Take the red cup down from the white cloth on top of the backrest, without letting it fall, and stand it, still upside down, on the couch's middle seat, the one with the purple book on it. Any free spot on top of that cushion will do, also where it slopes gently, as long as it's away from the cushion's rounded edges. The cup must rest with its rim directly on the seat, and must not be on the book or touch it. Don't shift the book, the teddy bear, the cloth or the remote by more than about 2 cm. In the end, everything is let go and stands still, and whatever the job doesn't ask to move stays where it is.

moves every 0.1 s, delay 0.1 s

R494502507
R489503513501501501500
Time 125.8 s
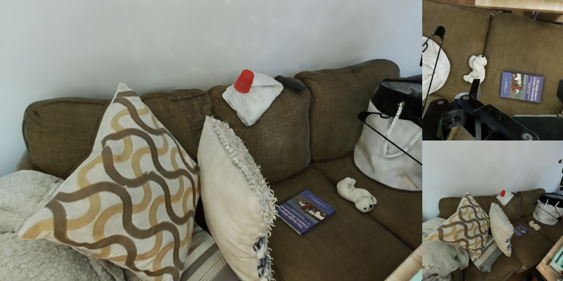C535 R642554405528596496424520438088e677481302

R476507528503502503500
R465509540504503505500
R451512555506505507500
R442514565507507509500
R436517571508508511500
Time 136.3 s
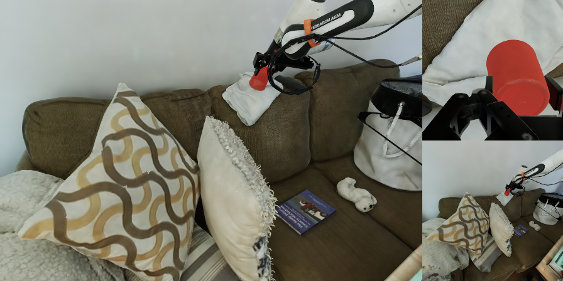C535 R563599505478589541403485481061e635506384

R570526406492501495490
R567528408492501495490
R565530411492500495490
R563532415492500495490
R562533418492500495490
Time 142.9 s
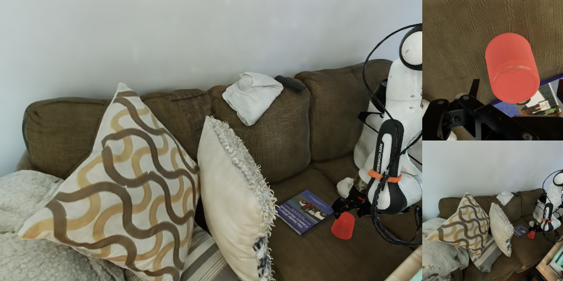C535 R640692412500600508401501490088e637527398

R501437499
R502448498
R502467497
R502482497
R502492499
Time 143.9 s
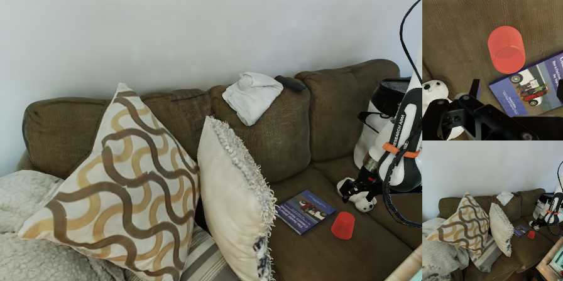C535 R641675412501600507401501490088e641508389

R499500503
R499500503
R499500503
R499500502
R499500502
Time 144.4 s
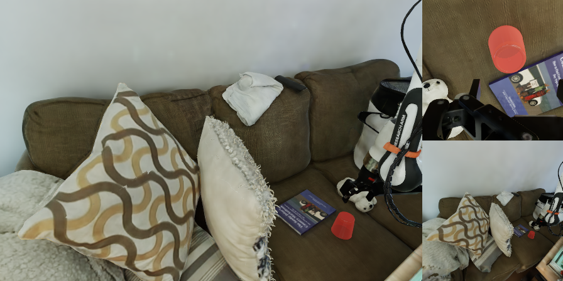C535 R641675412500600508401501489088e641508389

hold
hold
hold
hold
hold
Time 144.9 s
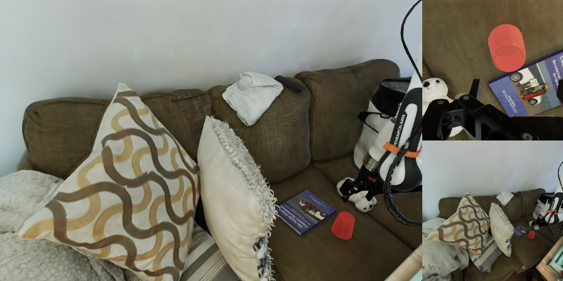C535 R640675413500600508401501489088e641508389

hold
hold
hold
hold
hold
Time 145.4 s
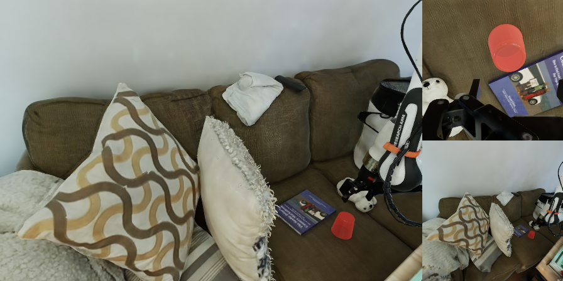C535 R640675413500600508401501489088e641508389

hold
hold
hold
hold
hold
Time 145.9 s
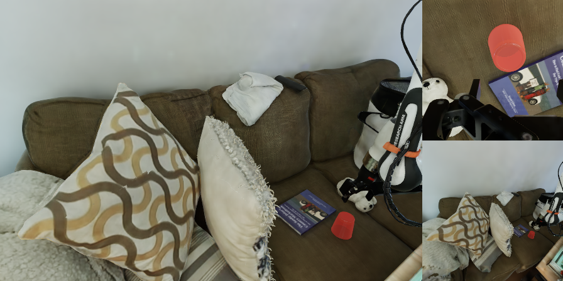C535 R640675413500600508401501489088e641508389

done
